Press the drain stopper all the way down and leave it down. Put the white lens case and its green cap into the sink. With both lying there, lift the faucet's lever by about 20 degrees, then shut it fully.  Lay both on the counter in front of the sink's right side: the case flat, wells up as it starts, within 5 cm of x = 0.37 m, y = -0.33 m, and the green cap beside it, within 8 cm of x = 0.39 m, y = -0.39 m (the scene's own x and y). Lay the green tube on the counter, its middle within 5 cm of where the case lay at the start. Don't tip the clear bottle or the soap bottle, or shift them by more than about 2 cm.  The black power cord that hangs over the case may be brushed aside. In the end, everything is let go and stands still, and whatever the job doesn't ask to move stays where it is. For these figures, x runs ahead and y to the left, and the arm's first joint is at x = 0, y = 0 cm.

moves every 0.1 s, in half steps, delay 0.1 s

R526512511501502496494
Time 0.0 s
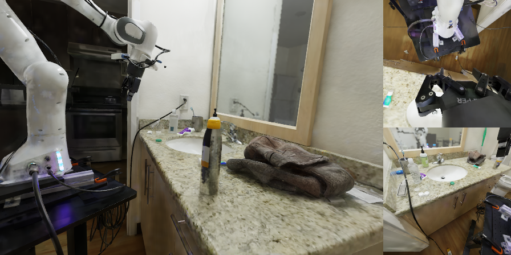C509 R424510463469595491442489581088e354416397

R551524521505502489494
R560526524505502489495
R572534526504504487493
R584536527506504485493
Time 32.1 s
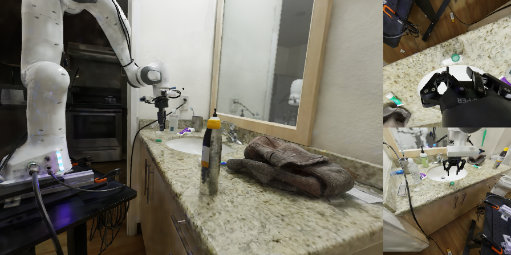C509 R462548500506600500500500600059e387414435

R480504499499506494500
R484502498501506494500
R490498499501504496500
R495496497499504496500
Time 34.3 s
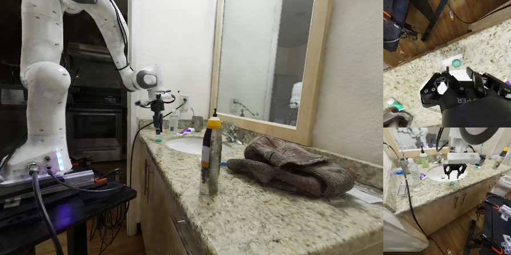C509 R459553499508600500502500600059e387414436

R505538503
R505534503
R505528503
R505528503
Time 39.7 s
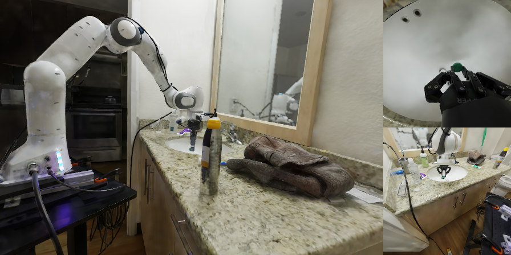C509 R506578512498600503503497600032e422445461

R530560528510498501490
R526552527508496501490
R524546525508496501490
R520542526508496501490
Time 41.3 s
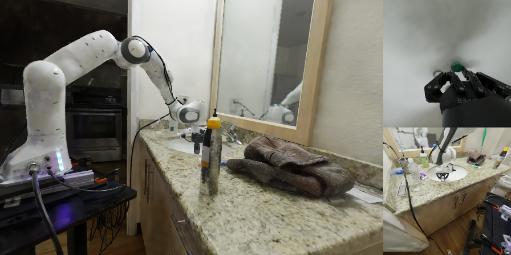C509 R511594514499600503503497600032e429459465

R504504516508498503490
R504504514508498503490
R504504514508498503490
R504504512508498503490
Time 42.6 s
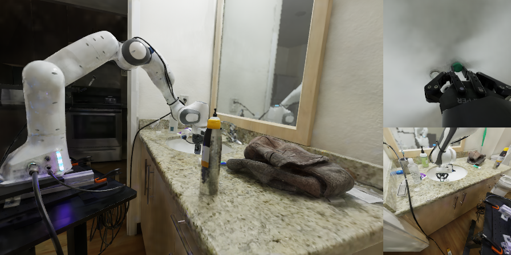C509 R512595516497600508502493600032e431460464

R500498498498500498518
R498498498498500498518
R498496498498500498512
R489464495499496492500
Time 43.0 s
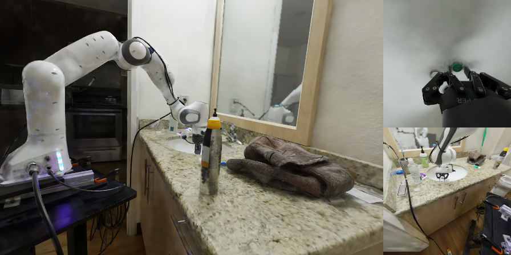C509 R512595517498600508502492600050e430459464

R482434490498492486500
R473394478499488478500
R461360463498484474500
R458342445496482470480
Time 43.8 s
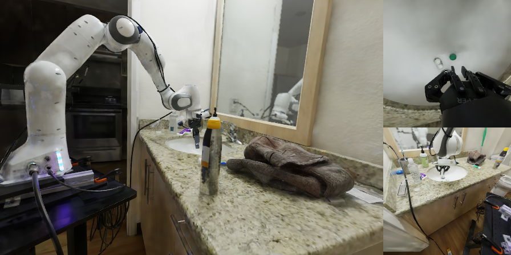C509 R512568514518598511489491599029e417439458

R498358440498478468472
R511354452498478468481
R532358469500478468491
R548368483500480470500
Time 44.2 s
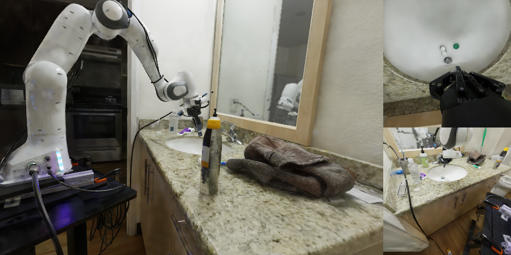C509 R517548509534593514479493597000e410429452

R562380497498480470500
R574390506498480470500
R587394514498480470500
R596394519498480468500
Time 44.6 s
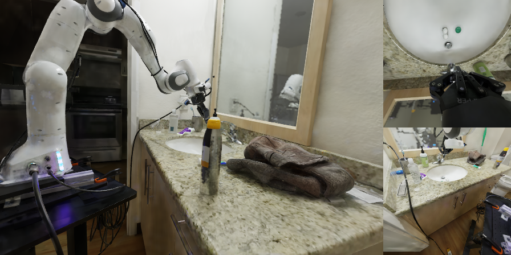C509 R527531511546587519469495595000e407426449

R572426510497486476500
R549458501496492486500
R526488496495494493500
R516500496495496497500
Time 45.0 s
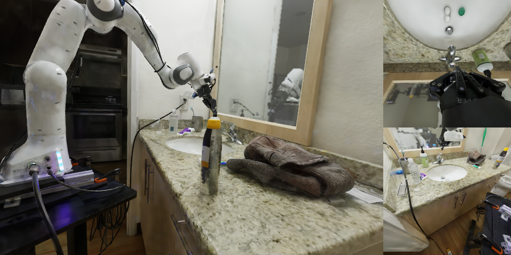C509 R535521512552582522464498593000e408426448

R514502496495496497500
R512500496
R510500497
R506500499
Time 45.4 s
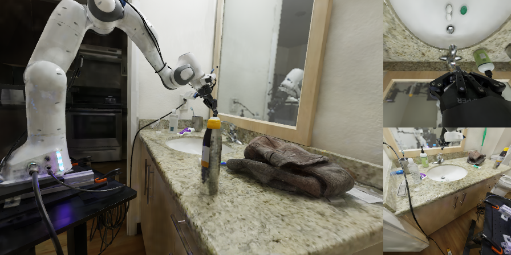C509 R536522512553582521463500593000e408426448

hold
hold
hold
hold
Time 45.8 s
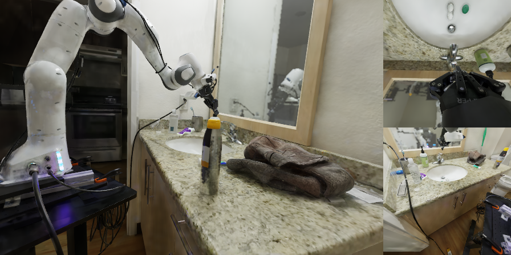C509 R537522512553582521462500593000e409427448

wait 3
R495528493
R488558489
R488580488
R486594490
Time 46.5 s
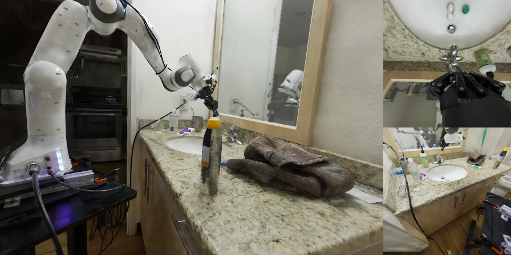C509 R536526511553582521462500593000e411428449

R493580495
R498562498
R508536503
R519518507
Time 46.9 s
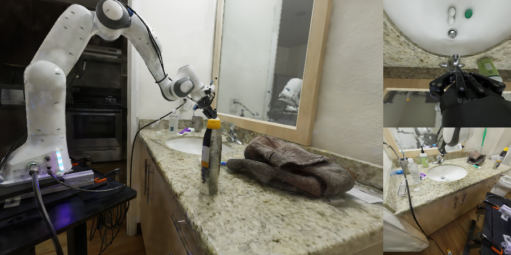C509 R536538511553582521462501592000e414432452

R530496512
R536484515
R534476515
R530472512
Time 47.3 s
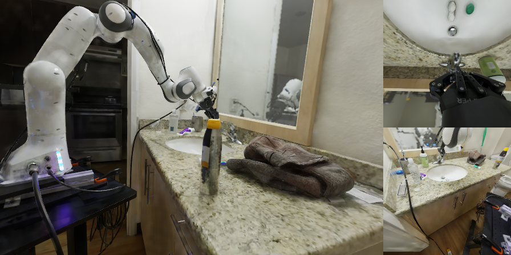C509 R540536512554581522462500593000e416434452

R526470513
R528466512
R530466514
R530470514
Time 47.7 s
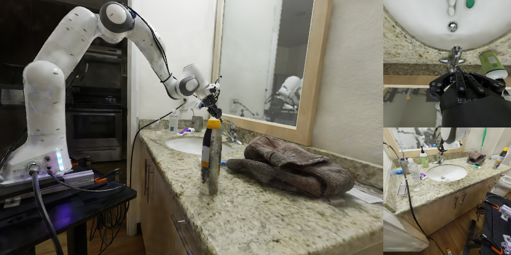C509 R544531514554581521463500593000e417434452

R522480511
R515488508
R509496507
R505500505
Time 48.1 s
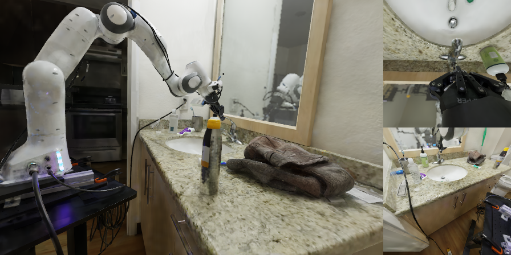C509 R546529515554581521463500593000e418435452

R503500504
hold
hold
hold
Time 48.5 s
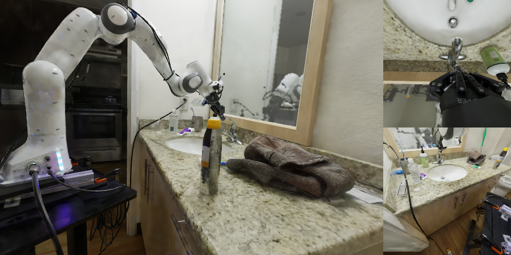C509 R547530515553582521463500593000e418435452

hold
hold
hold
hold
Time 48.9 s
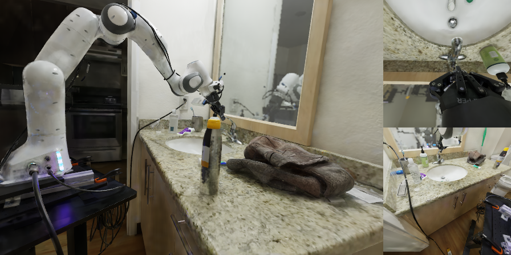C509 R547529515553582521463500593000e418435452

hold
R487502496
R475506491
R464494487
R451484481
R455458482
R463438481
R490432487
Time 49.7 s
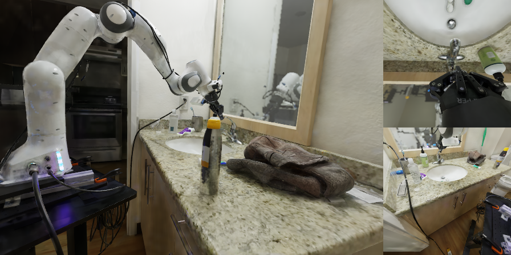C509 R545525516553581523462499592000e416433451

R511438494
R537464503
R560488512
R554506509
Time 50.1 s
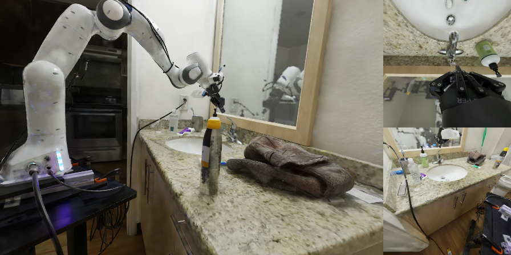C509 R549517517553582522462499593000e416433451

R539532505
R518550499
R497552494
R487544492
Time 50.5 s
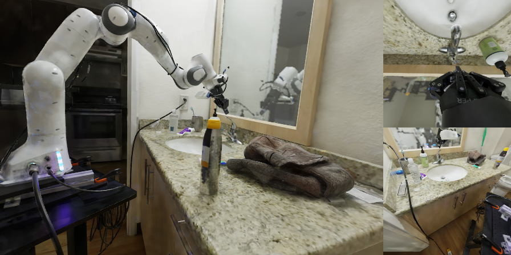C509 R551523517552583521462500593000e419436453

R487528492
R478528489
R474532485
R471534484
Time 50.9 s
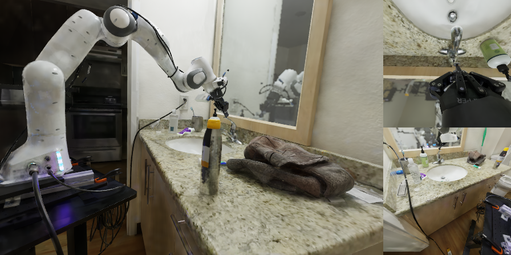C509 R551525518553582522462500593000e420437453

R472530486
R472530486
R472528486
R470530486
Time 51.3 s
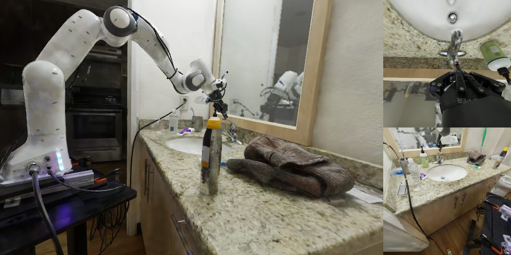C509 R550527517553582522462500593000e420437453

R470530486
R472526486
R474520487
R476516489
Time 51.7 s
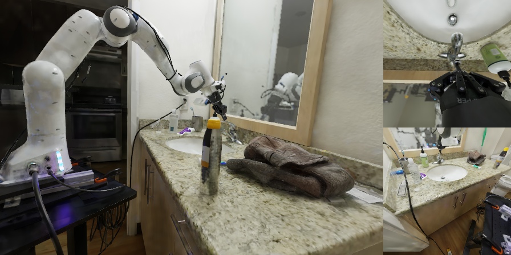C509 R549529516553582522462500593000e420437453

R479514491
R479512491
R479510491
R479510491
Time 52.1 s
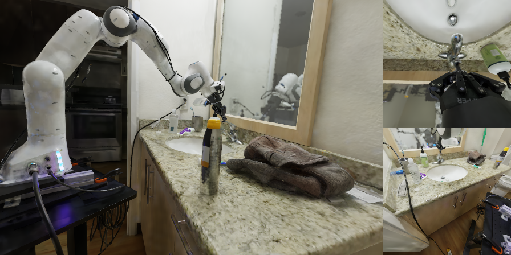C509 R549530516554581522462500592000e419437453

R481510491
R487512492
R493510493
R497510492
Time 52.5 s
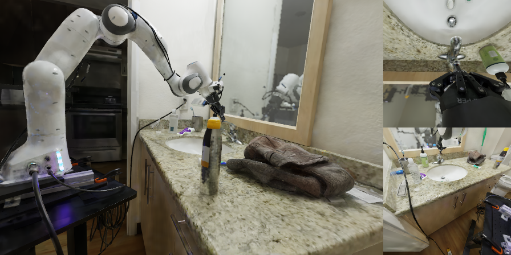C509 R547530516554581523462499593000e418436453

R497510494
R499510494
R499510494
R499510494
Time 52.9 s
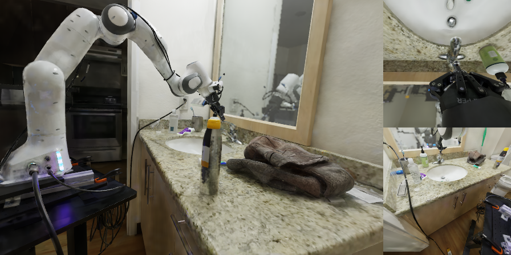C509 R547530516554581522462499593000e418435453

R499510494
R499510494
R499510494
R499510494
R499510494
R499510494
R499510494
R499510494
R486480488493502509500
R473448484490502516500
R447452471487502520514
R431454467488500518509
R420464463490500516507
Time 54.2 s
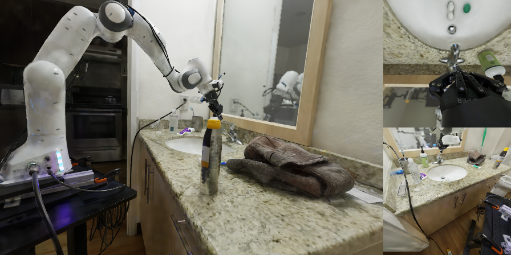C509 R540528513545587517464501593011e414432451

R437472470493500509500
R437480468495500509506
R435488467495500509508
R426494464493500511507
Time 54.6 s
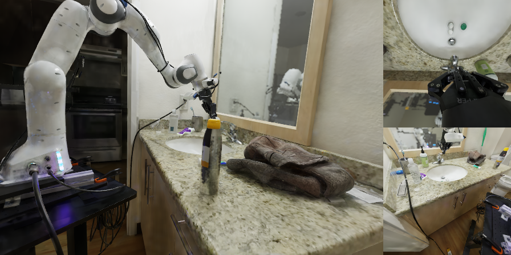C509 R529530508538591513464502593018e409427448

R444486472495500507500
R448494475495500507508
R450506475495500509508
R448520473493500511507
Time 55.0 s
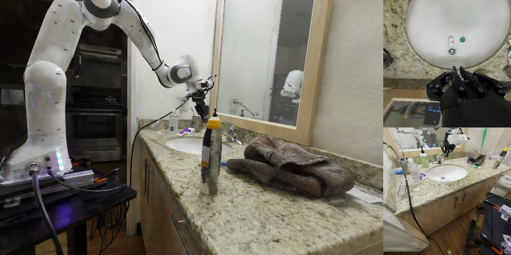C509 R517536502530595509464503593026e405423445

R465510481495498507500
R478522487495498509511
R489532491493498511511
R493548493492500513509
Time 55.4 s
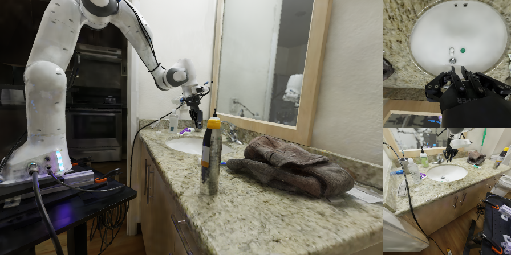C509 R509544497522597504464504593037e405423446

R505536503495498509500
R518548510497498508507
R528558514497498508507
R533570518497498510508
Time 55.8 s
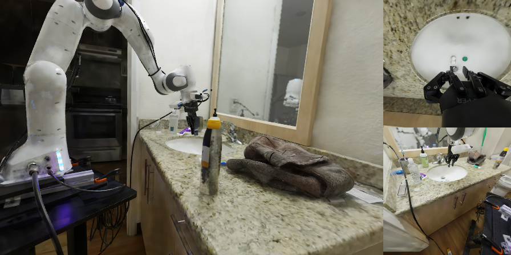C509 R505554494516599499465507593044e408426448

R542552522499498508500
R550558527499498508506
R557562530501498510506
R559568530501496510505
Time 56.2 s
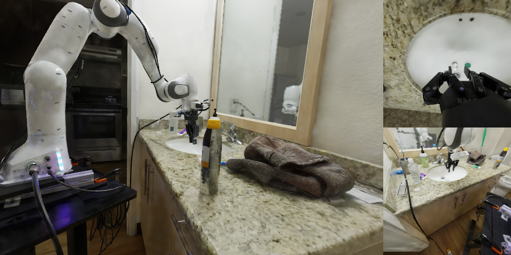C509 R506565493510599495465508593051e414432453

R559556532503496508500
R557552532503496508508
R555542533503498508508
R553534533503498508507
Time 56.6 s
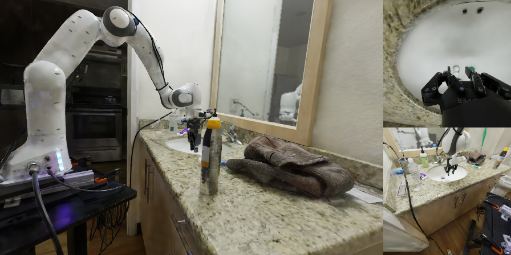C509 R507575493505600492465509593059e419439456

R551528533505498505500
R549522534506496503500
R547516534506496503500
R545512532506496503500
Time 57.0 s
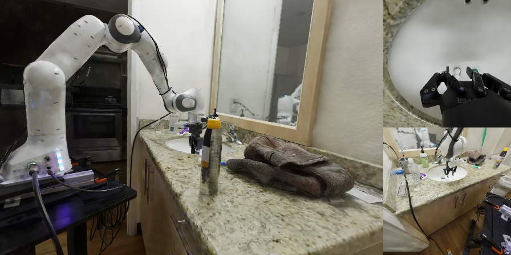C509 R509580493503599490464510593059e422443458

R543508532508498503500
R543508532508498503500
R543508530508498503500
R541504531508496503500
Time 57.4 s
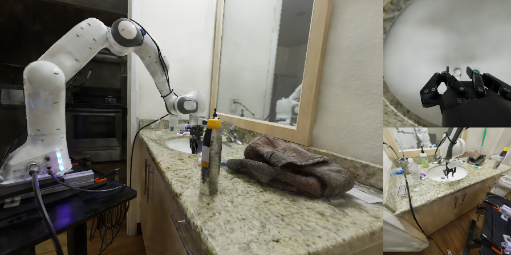C509 R510583493501599489465510593059e424446459

R539498531508496501500
R539494531510496501500
R537490531510498499500
R536488529510498499500
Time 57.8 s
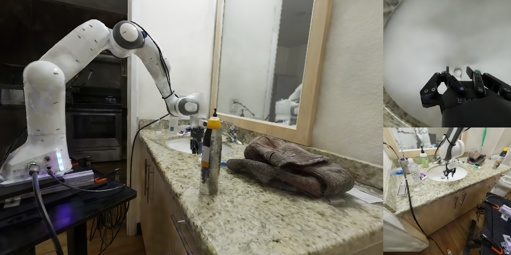C509 R510584494500599489464511593059e425447459

R534488530510498499500
R534488526508498499500
R529490520506498499500
R520492513
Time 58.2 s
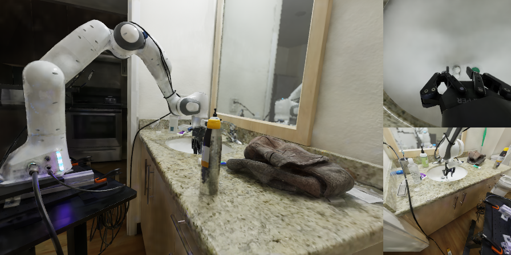C509 R513583496500600492464507593059e426448459

R509496509
R501498504
R496500503
R496500499
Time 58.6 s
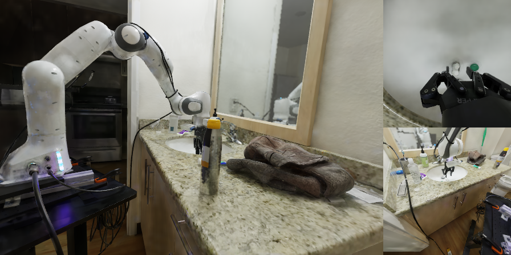C509 R515582498500600493463506593059e427449459

R496500499
R498498498
R497498496
R498498498
R498498498
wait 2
R504520499500498498500
R508536501502494498500
R512548502501492496500
R517548506503492495500
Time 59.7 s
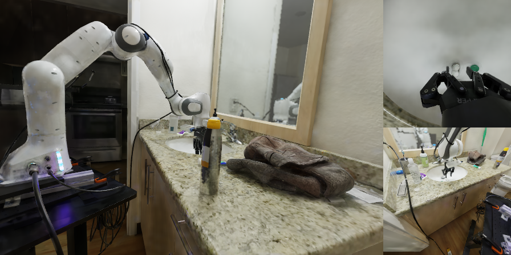C509 R514585497500600493462507592059e428451459

R521546509503494495500
R524538511503496495500
R526532513503498495500
R524528513
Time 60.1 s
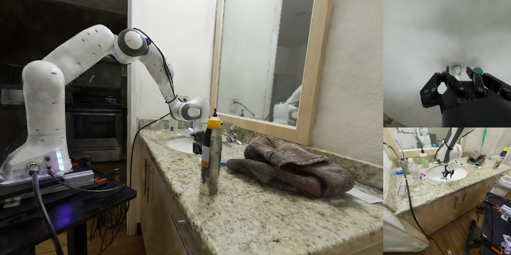C509 R515591497500600492460507591059e429454460

R524524511
R522524511
R522524511
R521522509
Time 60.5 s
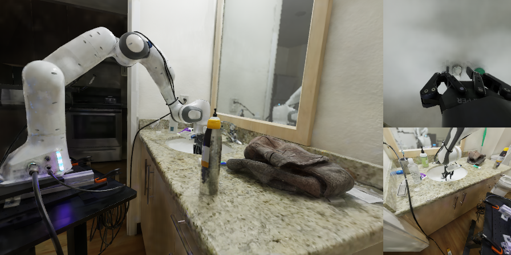C509 R516594498500600492460508591059e430457461

R519518509506500497500
R519512507506500497500
R517508508506500497500
R517506508506500497500
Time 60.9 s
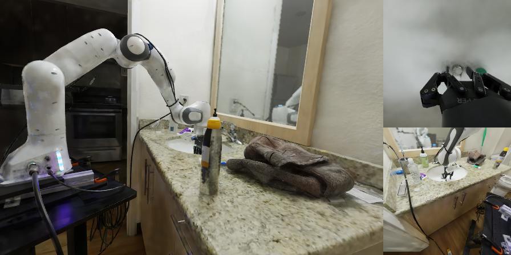C509 R516595498500600492460507591059e431458461

R515506508
R513506506
R508506503
R504504501
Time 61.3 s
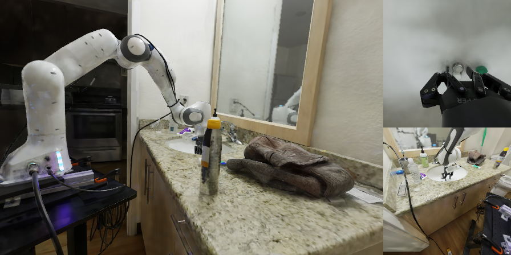C509 R518595498502600494460506592059e432459461

hold
hold
hold
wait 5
R498498498498500500460
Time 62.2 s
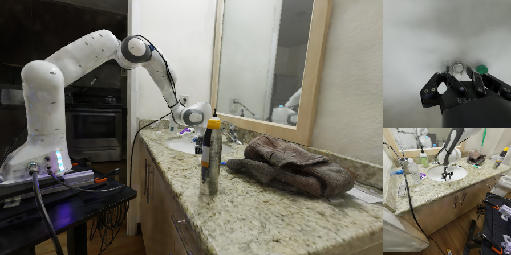C509 R519596499502600495460505592059e432459460

R498500500498500500460
R498500500498500500460
R498500500498500500460
R498500498498500500467
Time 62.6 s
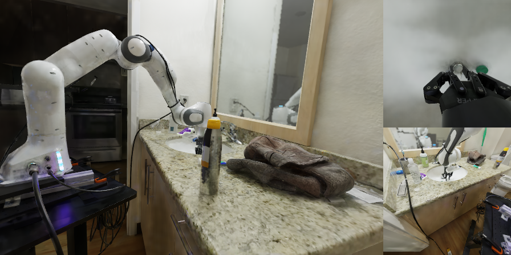C509 R519596499502600495460505592032e432459460

R498500498498500500473
R498500498498500500473
R498500498498500500473
R489464493500500498490
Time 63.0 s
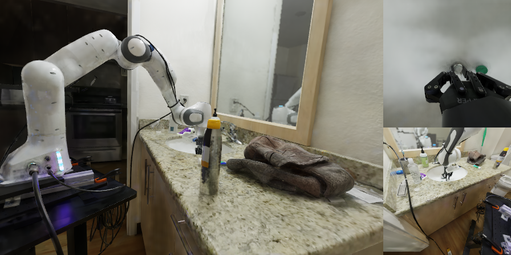C509 R518596499502600495460505591032e432458460

R482426490501500496490
R471382480503500495490
R459346469505500493490
R447330453505500495490
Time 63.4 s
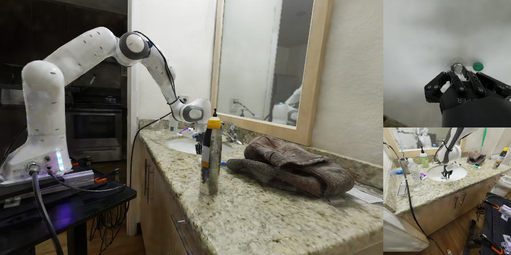C509 R519586500504600496460505592032e429452459

R447370453
R442374444504498497490
R438378434504498497490
R437368424503498495490
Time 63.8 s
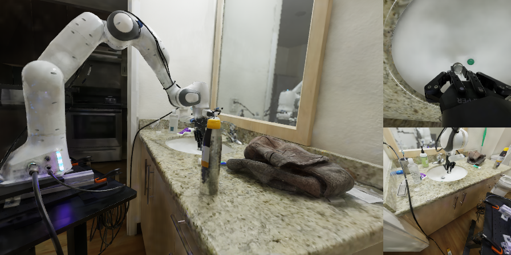C509 R515566495507600499461503592032e420437452

R430366405505498493490
R436398420
R429406409503498495490
R430430407503498495490
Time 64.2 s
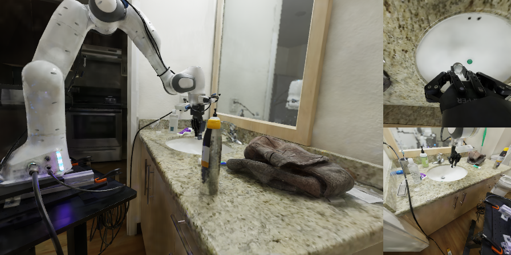C509 R509550485509600502462502592032e410425443

R432444401503496495490
R435452396503496494490
R448464418503496494490
R448472420503496492490
